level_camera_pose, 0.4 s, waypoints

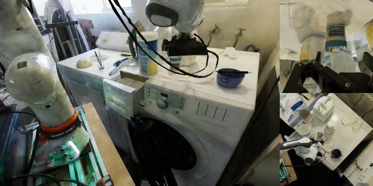R 168 237 682, 6 74 67, -100 0 9, 84. Camera 354, -4 57 82, 100 8 0
R542559420506574567400500509084

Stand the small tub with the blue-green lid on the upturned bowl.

R544574435503575566400500505084
